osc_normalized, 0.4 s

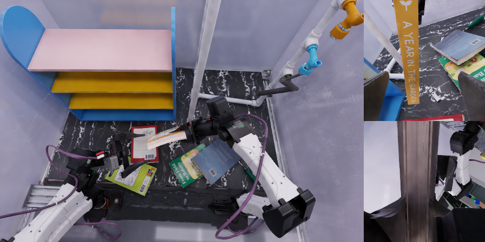R 215 -19 281, 1 84 -54, -83 -29 -48, 21. L 171 92 245, 21 -97 11, -88 -23 -42, 94. Camera -28 -41 903, 44 0 -90, 4 -100 2

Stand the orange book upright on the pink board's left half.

[0.004, -0.001, 0.001, 0.001, 0.006, -0.003, 1.00, 0.039, -0.159, 0.035, 0.000, -0.011, -0.005, -0.31]
